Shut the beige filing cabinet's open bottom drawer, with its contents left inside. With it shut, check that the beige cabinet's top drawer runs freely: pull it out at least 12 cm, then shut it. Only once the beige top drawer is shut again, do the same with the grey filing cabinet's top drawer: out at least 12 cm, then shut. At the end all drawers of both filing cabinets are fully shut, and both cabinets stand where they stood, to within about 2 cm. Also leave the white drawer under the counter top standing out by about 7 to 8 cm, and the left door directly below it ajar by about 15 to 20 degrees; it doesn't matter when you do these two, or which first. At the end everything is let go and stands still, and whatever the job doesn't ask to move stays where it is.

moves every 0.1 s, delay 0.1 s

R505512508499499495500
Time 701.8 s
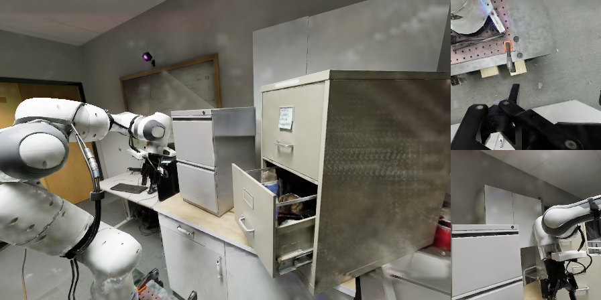C514 R404591442472594482430494572087e388521342

R511523516499499490500
R512527519498498489500
R514533522497499486500
R516535524497500485500
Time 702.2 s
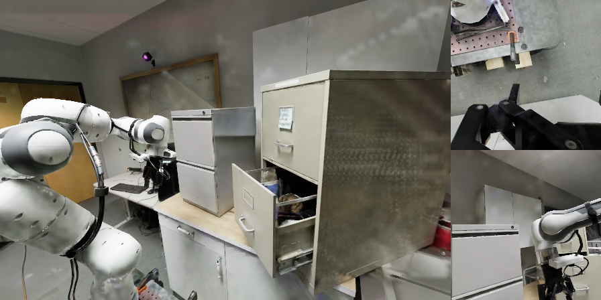C514 R406598446481596480428500569087e389520345

R518538526498500483500
R514527519499500487500
R515528519499501487491
R517529521500501485491
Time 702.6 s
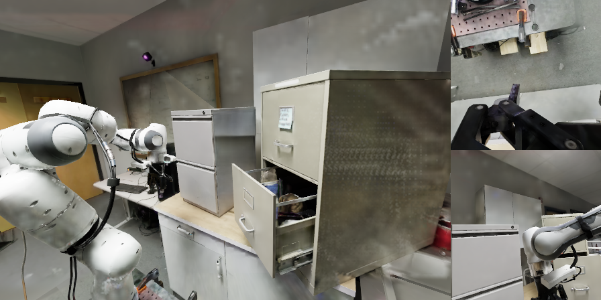C514 R410608453495597478427511568086e390519353

R520535524500501483492
R515527518500501487500
R515530518500501487494
R517532519501501486494
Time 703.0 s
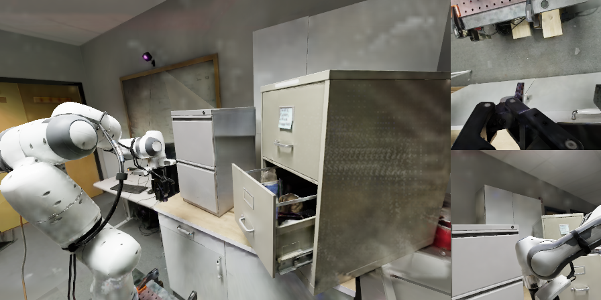C514 R413616458507597478429520567078e392518358

R520537522502501484494
R514529516501501488500
R514531516502501488495
R517532517503501488495
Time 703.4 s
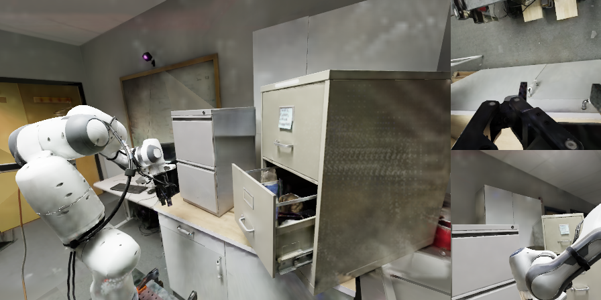C514 R418626463522595479432530567071e394517366

R520537519504501486500
R515529514503501489500
R514532514504501490494
R516535514505501490494
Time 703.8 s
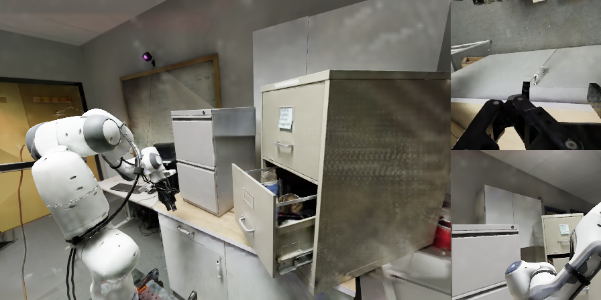C514 R422635467532593482435536567066e397517373

R519540515506501489495
R514532511504501492500
R514534510505501494494
R516535510506501494494
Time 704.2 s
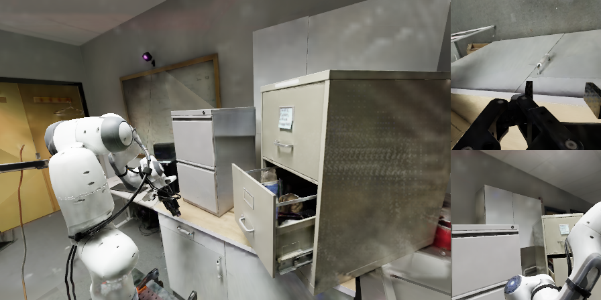C514 R427645470541590486438540568060e402518381

R520540510508501493500
R521545508508501494495
R522547506508501496495
R522547505508501497500
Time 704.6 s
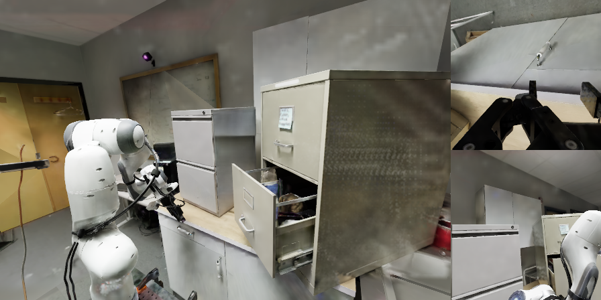C514 R432656473548587492440540570051e408521388

R523546503509501499494
R523546501509501500494
R522544500509501501495
R523543498509501502500
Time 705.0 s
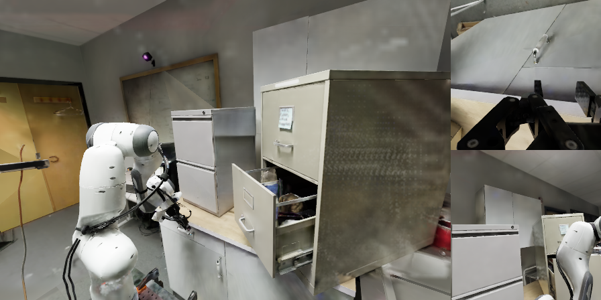C514 R440671473551586500441535573043e417525397

R523543497509501503500
R521540497509501504500
R522540496508501505500
R523541496509501505500
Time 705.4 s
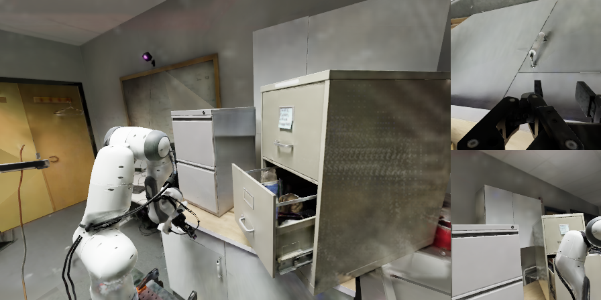C514 R447683471549587507440528575043e425530403

R521536499508501505500
R522537499508501506500
R523539499508501507500
R521534500508501507500
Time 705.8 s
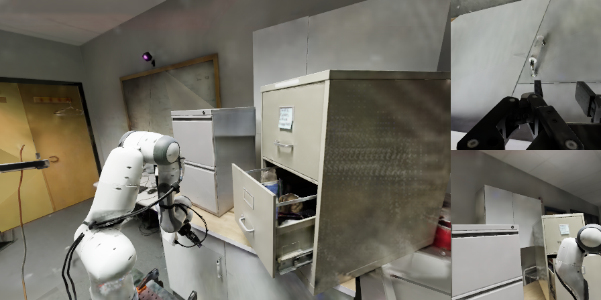C514 R453693469546588514438521576043e433535407

R522537498508501508500
R522536498508501508500
R521534499507501508500
R519531499506501507500
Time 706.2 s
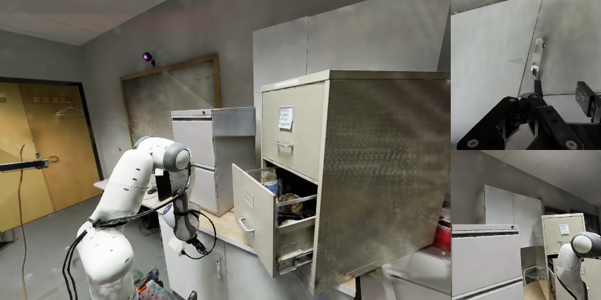C514 R460703467541589520437512577043e441542410

R516526500505501507500
R512521501505501506500
R509517502504501506500
R507513503504501505500
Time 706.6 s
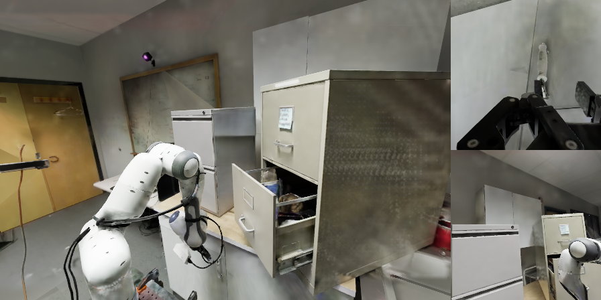C514 R464709465537590522436507577043e448547410

R506510504504501504500
R505509504504500504500
R505508504504500504500
R505508503503501504500
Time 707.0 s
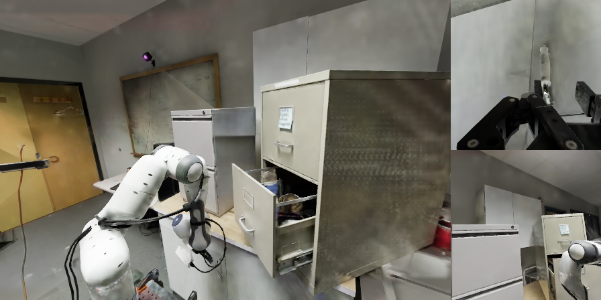C514 R466712465535590525436504577043e452551410

R504506503503501504500
R502504504502501503500
R501502505502501503500
R500500505502501502500
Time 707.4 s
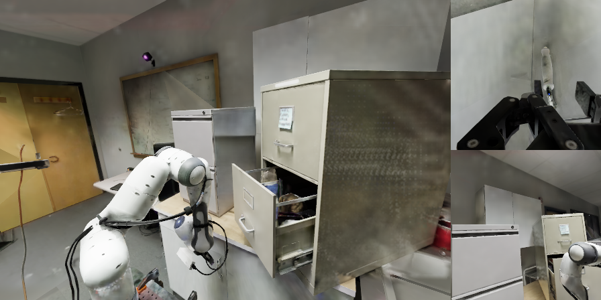C514 R467714464534591525436503577043e454552409

R500499505
R500499504
R501500503
hold
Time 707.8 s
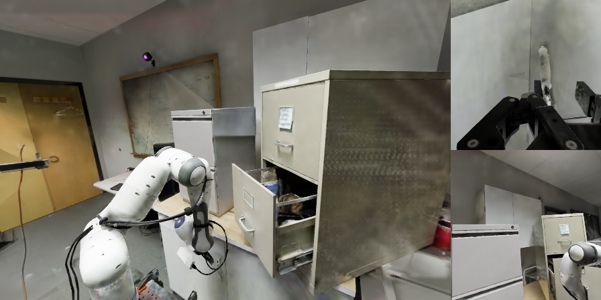C514 R467714466533591526437501577043e455553409

hold
hold
hold
hold
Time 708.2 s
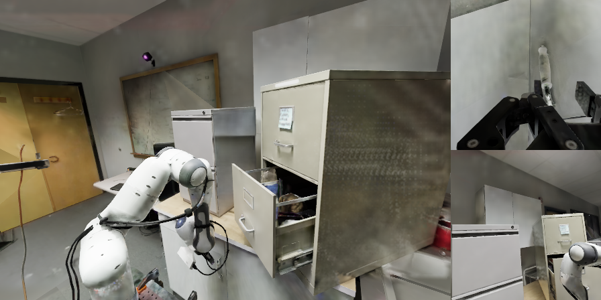C514 R467714466533591526437500578043e455553408

hold
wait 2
R508507504
R515516508
R520525510
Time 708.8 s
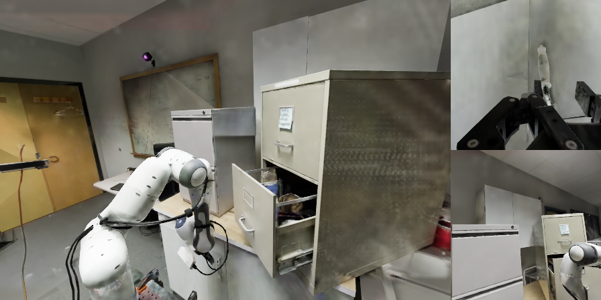C514 R468715467533591527437500578043e456555409

R521531509
R519532507
R515530506
R512525505498498500500
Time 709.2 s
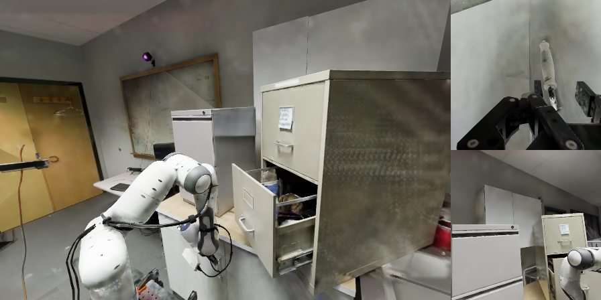C514 R473722470533590527438499579043e460561411

R510521504498497500500
R508517503498497499500
R507514502498497499500
R507512500498497499500
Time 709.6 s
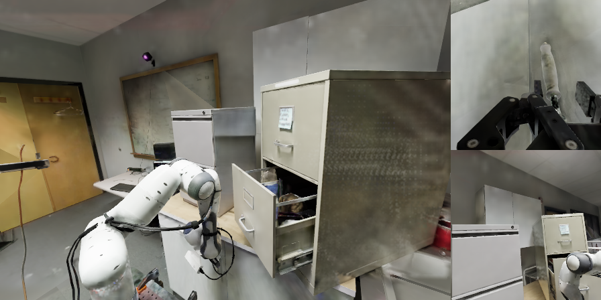C514 R474727472533591527439498579043e462567412

R507512500498497499500
R508512499498497499500
R507510499498497499500
R505508498498497499500
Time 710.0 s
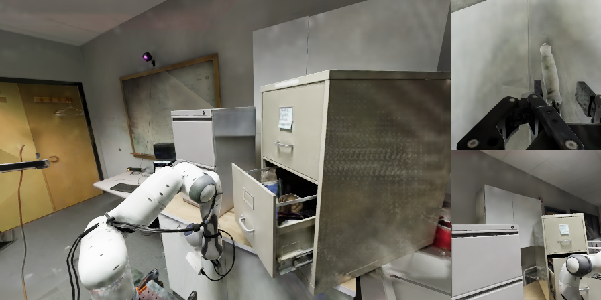C514 R475729472532590528438498579043e463569412

R504505497498497499500
R503503497498497499500
R503502497498497499500
R503502497498497499500
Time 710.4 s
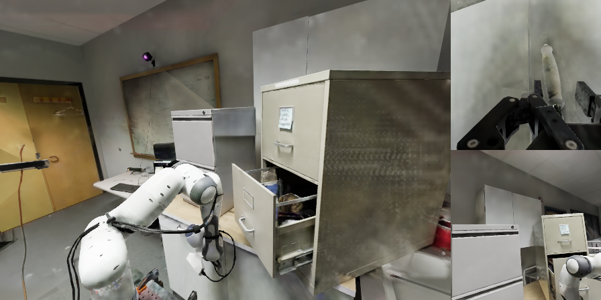C514 R476730473532590528438498578043e464570412

R503502497498498499500
R502502497
R501501498
hold
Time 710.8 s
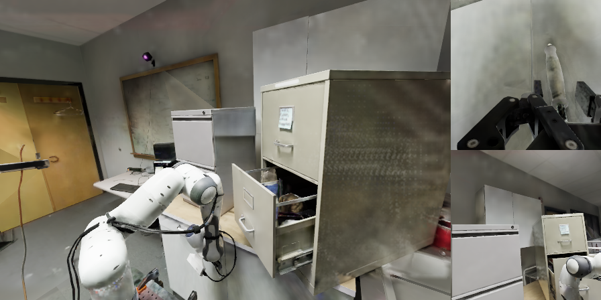C514 R477731472533590527436500577043e464571412

hold
hold
R499500500499501501460
R499500500500500500460
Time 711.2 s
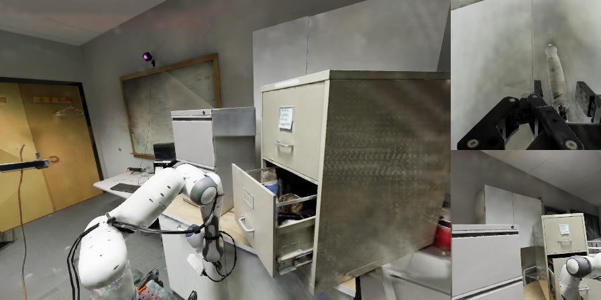C514 R477731472532591527436500577041e464571412

R500500500500500500460
R500500500500500500468
R500500500500500500478
R500500500500500500487
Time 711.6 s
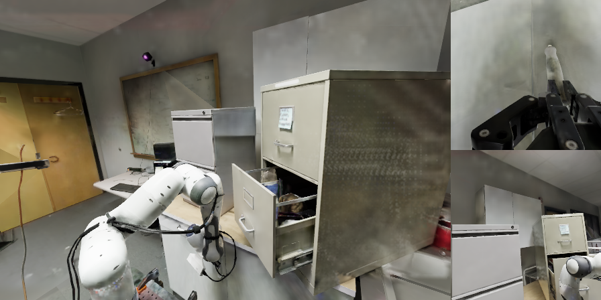C514 R476731472532591527436500577012e464571412

R501500500500500500488
R501500500500500500488
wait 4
R499500497
R497500494499500501490
R492500488497500503490
R487500481496500505490
R479500472493500507490
R471500463491500509490
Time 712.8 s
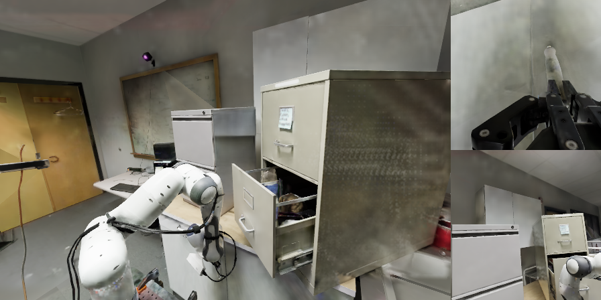C514 R475731471530592526436499577012e464570412

R464500456490500510490
R459500452489499511490
R463500458490499509490
R461500458490500509490
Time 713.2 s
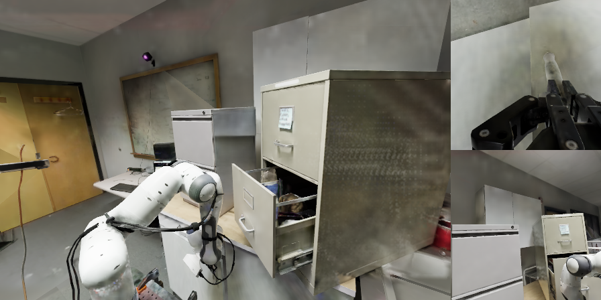C514 R468731462521596518436499577012e463568412

R459500458490500510490
R463500463491500509490
R462501464491500509490
R463501466492500509490
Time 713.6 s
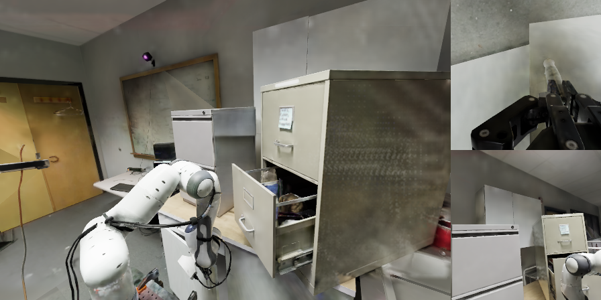C514 R459731453511599510436500577013e461566413

R465501469493500508490
R467501471493500507490
R470501474494501507490
R472501477494501506490
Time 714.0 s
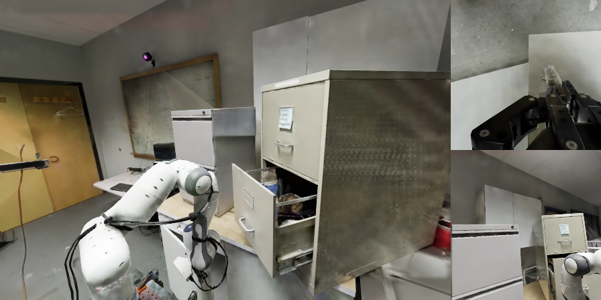C514 R454731448506600506436500577013e459565414

R475501480495501505490
R477501482496501505490
R479501483496501504490
R479501484497500503490
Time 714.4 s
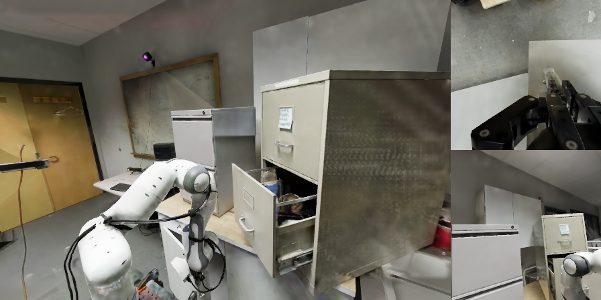C514 R450731444502600502436500577013e457564416

R479501484497500503490
R479501484498500503490
R482501486498500502490
R484501488
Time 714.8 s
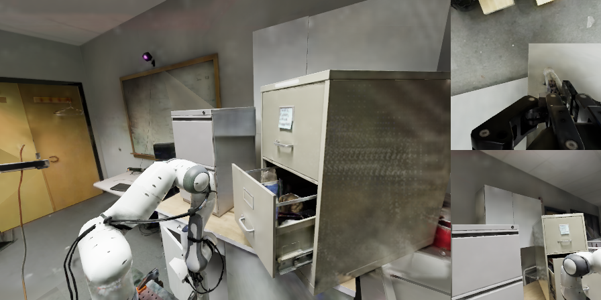C514 R448731443501600501436500577013e457564416

R486501489
R487501490
R488501491
R488501491
R488501491
R488501491
R488501491
R488501491
R488501491
R488501491
R488501491
R488501491
R494500496499501501527
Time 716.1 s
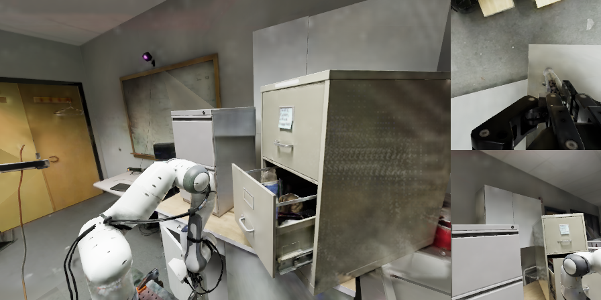C514 R447730442501600501436500577012e457564416

R500498500499501501527
R499489499499500501526
R497480496499499500519
R494462497499495498510
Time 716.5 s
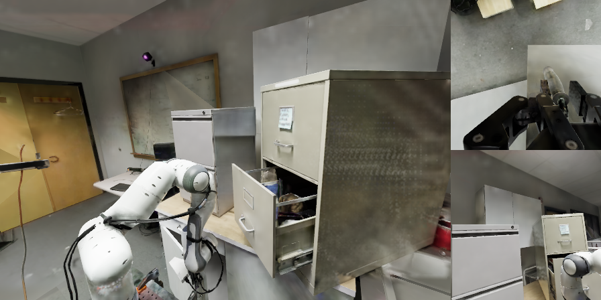C514 R447730443499600501437499577033e456563416

R492446496499492496500
R490432500499486491500
R488424503500482488500
R486426506499479486500
